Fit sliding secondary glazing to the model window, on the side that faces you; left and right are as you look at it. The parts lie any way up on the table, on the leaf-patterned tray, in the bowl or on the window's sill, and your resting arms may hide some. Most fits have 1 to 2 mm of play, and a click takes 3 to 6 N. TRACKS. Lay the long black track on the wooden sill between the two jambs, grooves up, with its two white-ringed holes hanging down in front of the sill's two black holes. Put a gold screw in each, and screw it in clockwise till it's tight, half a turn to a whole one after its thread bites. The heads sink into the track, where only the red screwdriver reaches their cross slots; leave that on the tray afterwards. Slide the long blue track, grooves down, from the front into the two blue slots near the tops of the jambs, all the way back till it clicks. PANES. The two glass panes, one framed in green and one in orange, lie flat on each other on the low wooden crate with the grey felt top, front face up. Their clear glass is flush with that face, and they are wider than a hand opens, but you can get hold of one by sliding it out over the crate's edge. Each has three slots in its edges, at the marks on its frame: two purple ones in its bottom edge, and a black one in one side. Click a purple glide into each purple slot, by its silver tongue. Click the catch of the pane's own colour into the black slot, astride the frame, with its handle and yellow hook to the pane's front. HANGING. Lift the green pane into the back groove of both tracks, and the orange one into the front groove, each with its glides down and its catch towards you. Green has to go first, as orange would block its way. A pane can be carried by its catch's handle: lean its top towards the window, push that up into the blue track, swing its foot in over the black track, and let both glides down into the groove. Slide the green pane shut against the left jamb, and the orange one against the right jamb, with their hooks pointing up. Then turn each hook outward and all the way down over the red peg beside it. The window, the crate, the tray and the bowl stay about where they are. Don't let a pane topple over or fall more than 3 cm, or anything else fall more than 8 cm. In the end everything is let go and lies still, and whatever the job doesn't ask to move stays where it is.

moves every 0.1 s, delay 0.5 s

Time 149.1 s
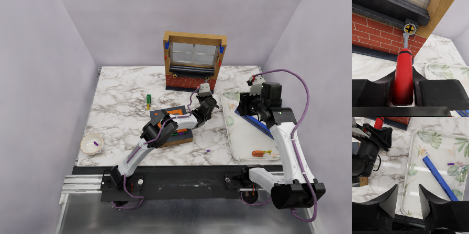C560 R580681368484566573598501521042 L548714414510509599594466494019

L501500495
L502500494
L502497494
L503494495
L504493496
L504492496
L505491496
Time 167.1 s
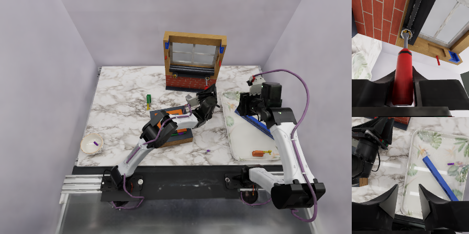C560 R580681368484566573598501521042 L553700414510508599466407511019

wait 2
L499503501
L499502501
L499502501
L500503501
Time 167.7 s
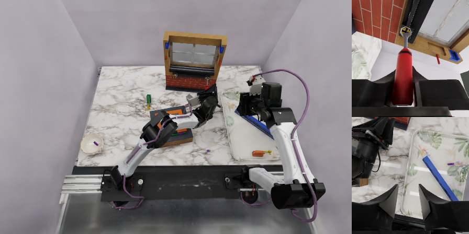C560 R580681368484566573598501521042 L554699414511508599466407511019

L500503501
L500503501
L500503500
L500504500
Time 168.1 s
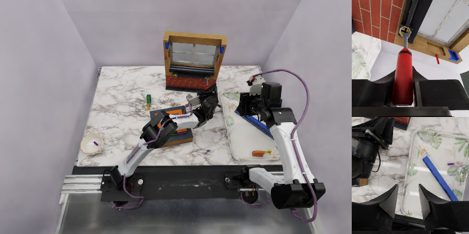C560 R580681368484566573598501521042 L554699414510508599466407511019

L500504500
L500503500
L500503500
L500503500
L500503500
L500503500
L500503500
L500503500
L500503500
L500503500
L500503500
L500503500
L500502500
hold
L499501501
L499502502
L498503502
L498503502
L499502501
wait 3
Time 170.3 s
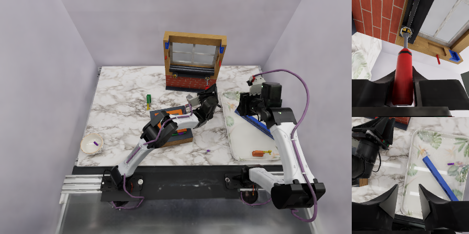C560 R580681368484566573598501521042 L554700414510509599467406511019

hold
hold
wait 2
L500502500
L500503500
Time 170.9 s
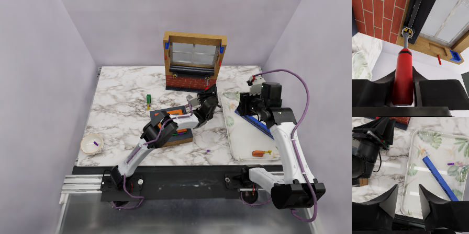C560 R580681368484566573598501521042 L554700414510509599467406511019

L499503500
L499503500
L499502500
hold
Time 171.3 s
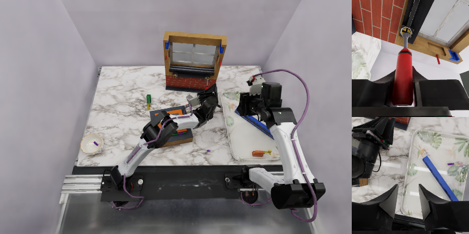C560 R580681368484566573598501521042 L554699414510508599466407511019

hold
hold
L499498501
L499498502
L499497502
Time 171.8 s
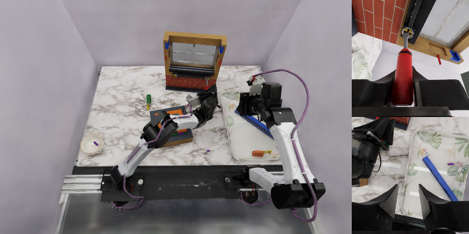C560 R580681368484566573598501521042 L554700414510508599467406511019

L499497502
L499497502
L499498502
L499498501
L499498501
L500497501
L500498500
L500498500
L501498500
L501498500
L500497500
L501497500
L501497500
L501496500
L501496500
L501496500
L501496500
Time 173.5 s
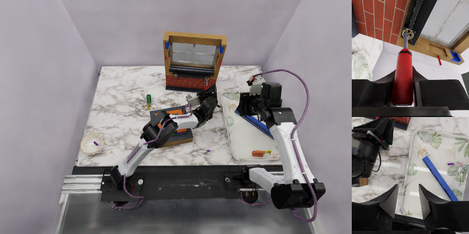C560 R580681368484566573598501521042 L554701414510509599467406512019

L501496500
L501496500
L500498500
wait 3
L500498499
L501497499
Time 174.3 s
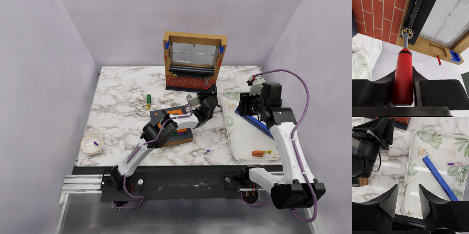C560 R580681368484566573598501521042 L554700414510509599467406511019

L501497499
L501497499
L501497499
L501497499
L501497499
L501497499
L501497499
L501497499
L501497499
L501498499
L501498499
L500498499
L500498500
L500498500
L500498500
L500498500
L500498500
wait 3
L501501500501501507490
L501503501502501515490
L502505502502502521490
L502506502503502524490
L502508503503502526490
L501511503503502527490
L500512505503502528490
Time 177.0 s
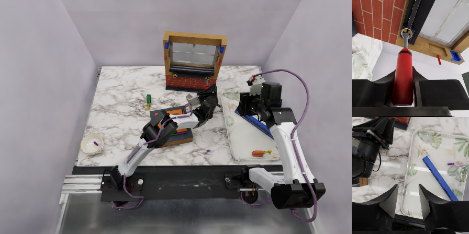C560 R580681368484566573598501521042 L554700415510509599469406511019

L500512505503502528490
L499512505503501528490
L498513505503501528490
L499509506502501513490
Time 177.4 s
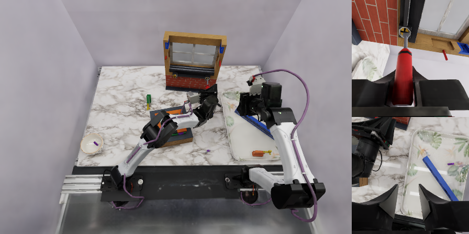C560 R580681368484566573598501521042 L555701415510508599489401509019

L499504506500500499490
L500501506499499486490
L500499506498499479490
L500497506498498475490
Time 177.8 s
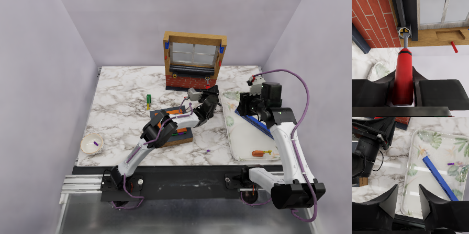C560 R580681368484566573598501521042 L555702415510509599515401507019

L499497507498498473490
L499501507499499486490
L499505507501500499490
L499509506502501511490
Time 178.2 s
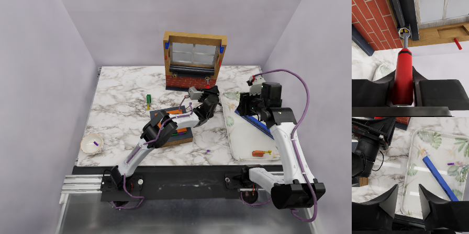C560 R580681368484566573598501521042 L555703415510509599519402507019

L499511506503501518490
L498512506503502523490
L498513507504502525490
L498513507504502526490
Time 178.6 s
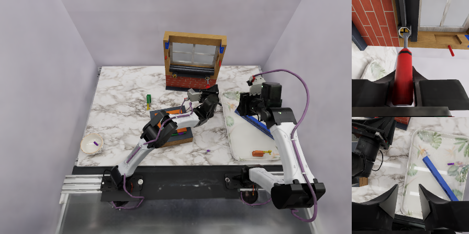C560 R580681368484566573598501521042 L555701415510509599503400509019

L498513508504502526490
L497513508504502526490
L497513508504502526490
L496513508505502527490
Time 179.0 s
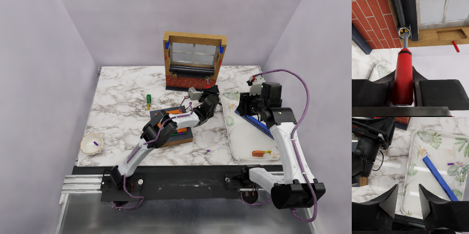C560 R580681368484566573598501521042 L555703415510510599518402508019

L496513508505502527490
L500500500500500500490
L500500500500500500490
L500499500500500497490
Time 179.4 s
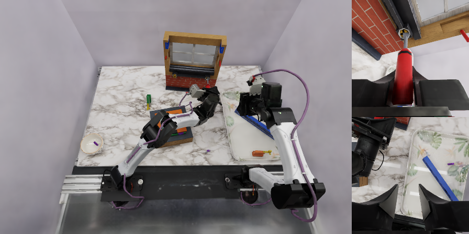C560 R580681368484566573598501521042 L555705415510510599542410505019

hold
L500500498500500497490
L501499495500500495490
L501499493499499493490
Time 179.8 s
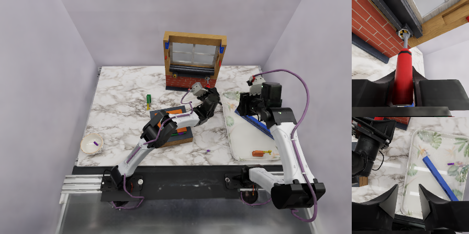C560 R580681368484566573598501521042 L554706415510510599558418503019

L500498492499499491490
L499499493499499492490
L498499493499499494490
L498500494500499496490
L498499495500500497490
L498499495500500497490
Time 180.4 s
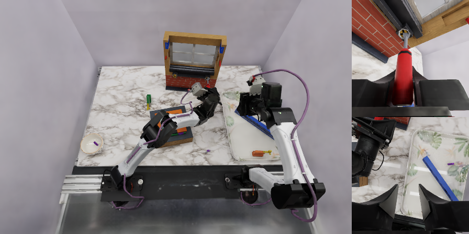C560 R580681368484566573598501521042 L554706415510510599556417503019

L498499495500500497490
L499499496500499497490
hold
hold
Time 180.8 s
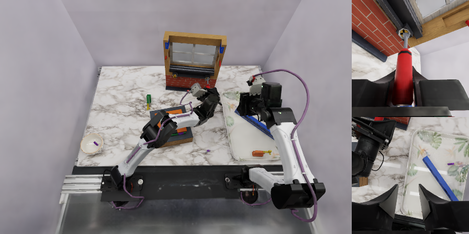C560 R580681368484566573598501521042 L554706415510511599553415504019

L498501501
L497502502
L497503501
L498502501
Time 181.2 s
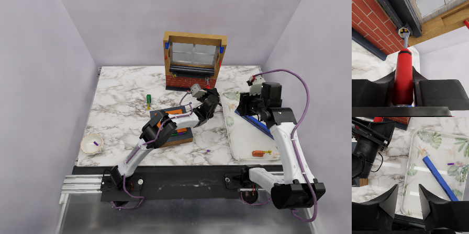C560 R580681368484566573598501521042 L554705413510511599551414504019

L498503501
L499502501
hold
hold
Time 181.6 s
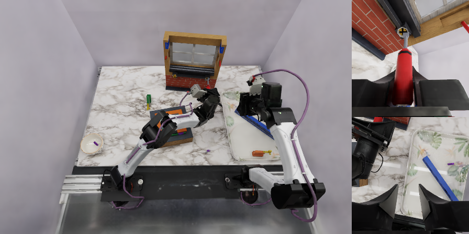C560 R580681368484566573598501521042 L554705413510510599550413504019

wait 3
L499500502499500494490
L499499503499499487490
L499498503498499481490
L500498503498499477490
L500496503498498475490
L500495504498498474490
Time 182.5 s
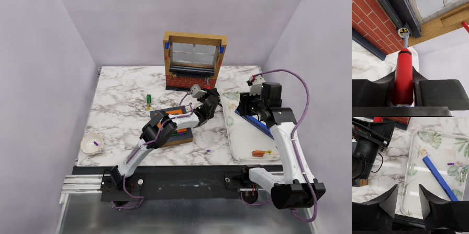C560 R580681368484566573598501521042 L554705413510510599549413504019

L499496504498499480490
L498499504499499487490
L498501504499500493490
L498501504500500496490
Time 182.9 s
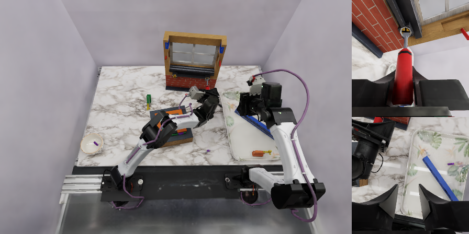C560 R580681368484566573598501521042 L554705413510511599536407507019

L498501504
L498501504
L498502503
L499503502
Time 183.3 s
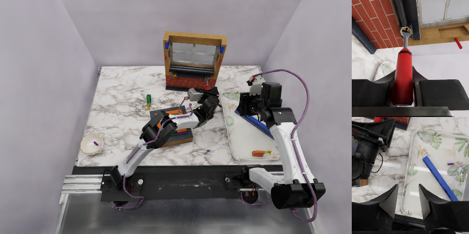C560 R580681368484566573598501521042 L554704413510511599520402509019

L501503501
L502503499
L502503499
L501502499
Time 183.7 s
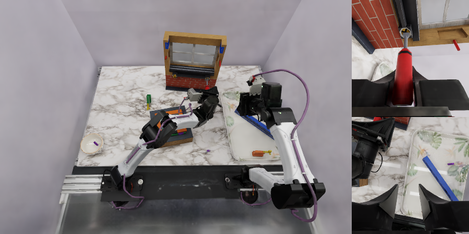C560 R580681368484566573598501521042 L554703413509510599517402508019

L501503499
L501503500
L501503499
L501503500
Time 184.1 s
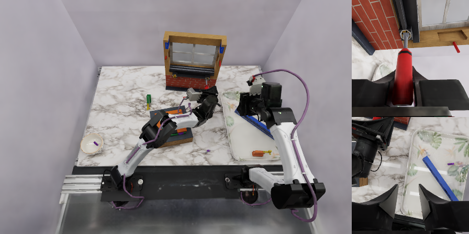C560 R580681368484566573598501521042 L554703414510510599516402508019

L501502500
L501503500
L501503500
L501502500
L501502500
L501502500
L501502500
L501502500
L501502500
L502503498
L504503496
L504503496
L502502498
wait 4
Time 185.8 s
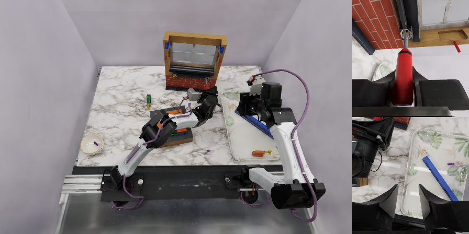C560 R580681368484566573598501521042 L554704414510510599516402508019

hold
L499498500
L499498501
L499498501
